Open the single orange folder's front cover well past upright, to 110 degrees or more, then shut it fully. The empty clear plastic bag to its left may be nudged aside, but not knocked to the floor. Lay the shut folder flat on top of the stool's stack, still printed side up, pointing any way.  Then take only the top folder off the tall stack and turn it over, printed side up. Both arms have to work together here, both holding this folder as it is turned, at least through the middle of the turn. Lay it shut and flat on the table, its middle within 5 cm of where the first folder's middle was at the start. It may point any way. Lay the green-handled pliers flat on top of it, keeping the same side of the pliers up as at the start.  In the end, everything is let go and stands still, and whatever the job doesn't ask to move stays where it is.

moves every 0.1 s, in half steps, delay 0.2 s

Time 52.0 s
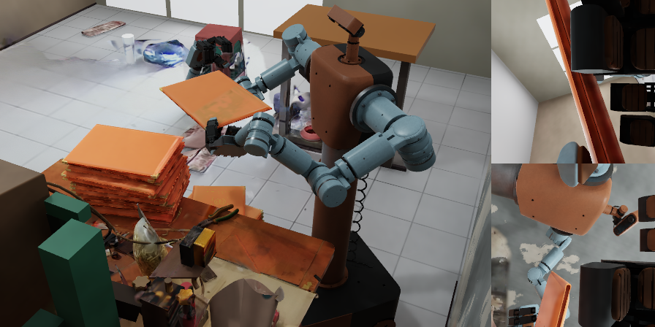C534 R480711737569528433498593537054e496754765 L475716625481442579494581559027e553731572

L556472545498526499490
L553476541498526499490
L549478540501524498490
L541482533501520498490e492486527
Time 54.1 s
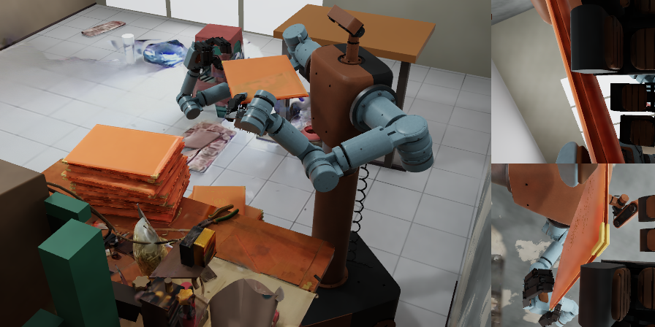C534 R479706722570526434498593535054e494751756 L499705644512442581519581555027e550722580

R530496449497498501493
R530498454500498500493
R525500469
R518498481
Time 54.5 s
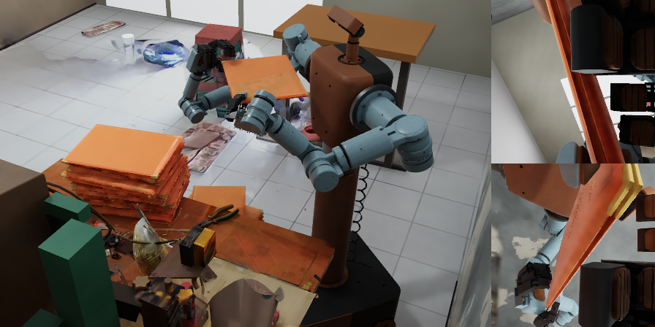C534 R484704710570526434498594535048e496751750 L499705644512442581519581555027e550722580

R511500489500500500495
R507500494500500500495
R503500497500500500460
R500500500500500500460
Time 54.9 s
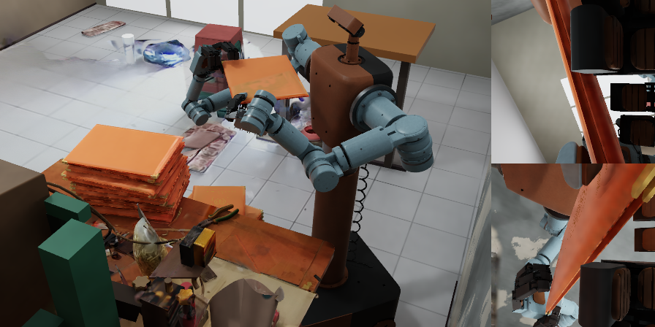C534 R487704706570526434498594535044e498754749 L499705644512442581519581555027e550722580

R500500500500500500488
R500500500500500500487
R500500500500500500487
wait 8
R499504497501500496490 L501502498501500496490
R500506496502500494490 L500506496503500493490
R499510491503500486490 L499512491503500486490
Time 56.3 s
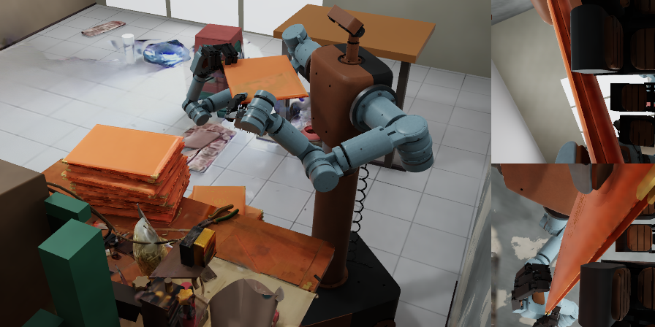C534 R487704705571526434498594535022e499754749 L499705644512442581519581555027e550722579

R497514484505500481490 L499518485506500479490
R500520478509498471490 L501526479509500471490
R499524474511498466490 L503534475511500466490
R500528472514500463490 L506540472517500461490
